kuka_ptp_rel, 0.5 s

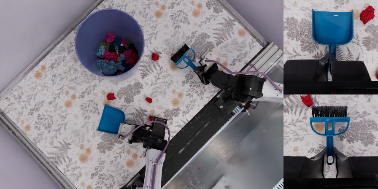R joints 32 37 18 -25 25 22, 208 -242 74, 79 1 -61, 0 -100 -1, 18. L joints -58 92 44 -38 -54 -86, 233 161 35, 70 40 -59, 51 -86 1, 2. Camera 271 37 970, 3 -3 -100, -70 -72 0

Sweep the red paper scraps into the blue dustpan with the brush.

R: PTP_REL {A1 0.00, A2 0.00, A3 0.00, A4 0.13, A5 0.00, A6 0.00}
R: GRIP(0.0)
L: PTP_REL {A1 0.38, A2 -1.42, A3 1.26, A4 -2.54, A5 0.26, A6 -0.34}
L: GRIP(17.4)
